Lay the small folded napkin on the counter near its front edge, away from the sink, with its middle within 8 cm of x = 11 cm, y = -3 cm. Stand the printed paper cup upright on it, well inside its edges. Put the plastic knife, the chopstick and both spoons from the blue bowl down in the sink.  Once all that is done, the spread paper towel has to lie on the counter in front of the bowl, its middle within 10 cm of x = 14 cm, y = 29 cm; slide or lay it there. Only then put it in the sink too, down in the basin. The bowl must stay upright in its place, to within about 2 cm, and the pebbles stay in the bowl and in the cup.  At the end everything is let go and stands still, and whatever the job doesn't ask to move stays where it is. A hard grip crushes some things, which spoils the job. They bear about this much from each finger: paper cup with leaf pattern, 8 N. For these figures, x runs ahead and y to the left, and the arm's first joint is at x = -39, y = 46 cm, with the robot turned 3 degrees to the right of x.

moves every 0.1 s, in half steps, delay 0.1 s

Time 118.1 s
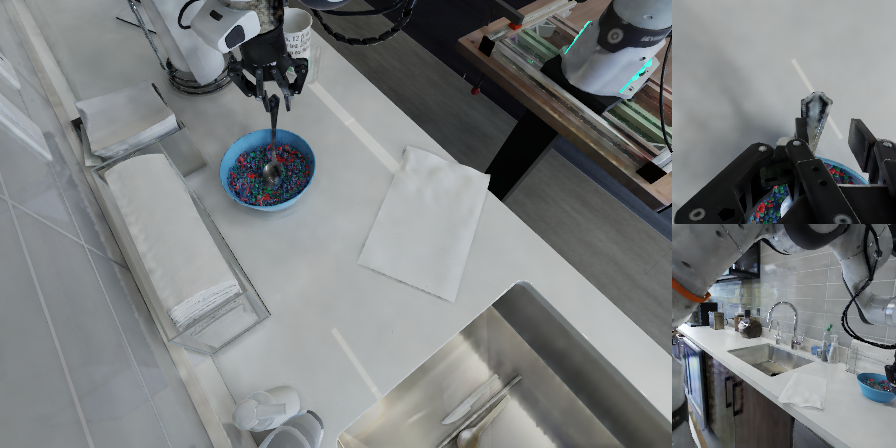C564 R472624375503600502600497503036e575511405

R484532491496504504500
R484534491496504504500
R484530491496504504500
R482524491498504506500
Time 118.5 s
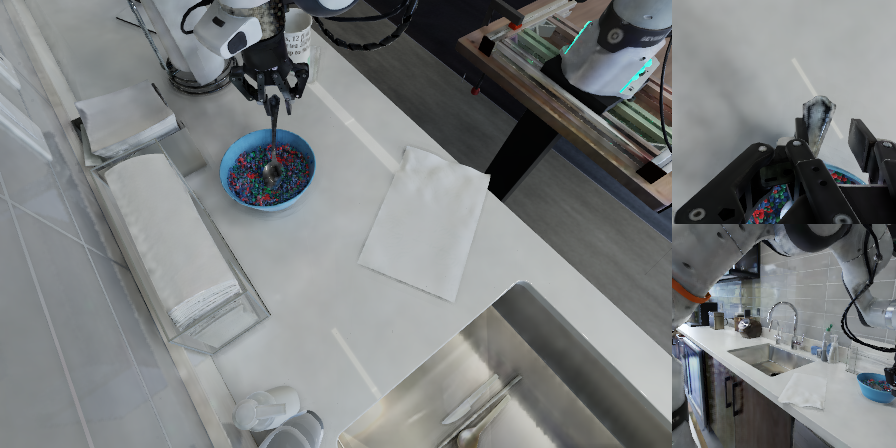C564 R472627375503600502600497503036e575512405

R482518491498504506500
R482514491498504506500
R482514491498504504500
R484514491498504504500
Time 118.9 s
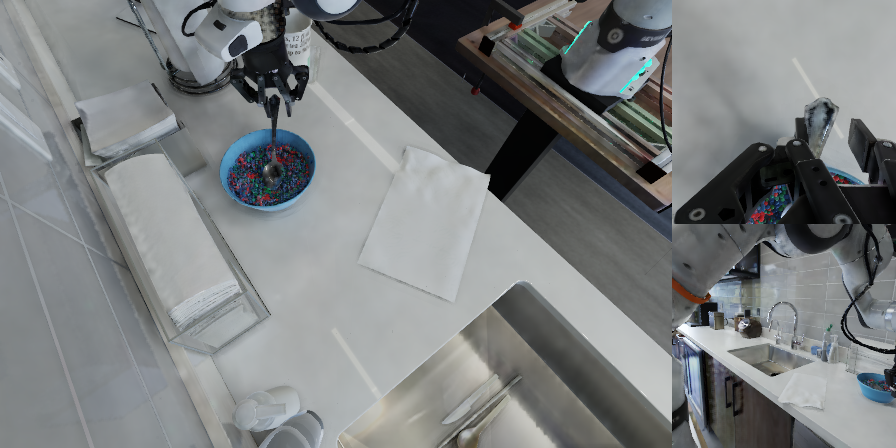C564 R471628374502600501600498502036e574512405

R486514494
R488510494
R490506496
R492500498
